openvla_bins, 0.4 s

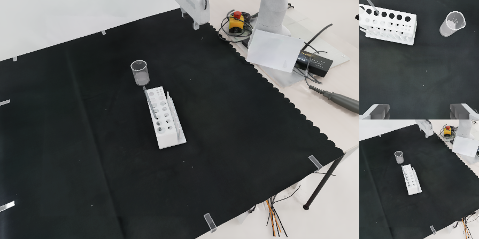R 37 -338 783, 8 57 82, -44 -71 54, 61. Camera 748, -4 -59 -81

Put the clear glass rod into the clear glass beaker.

104 162 109 128 128 127 179
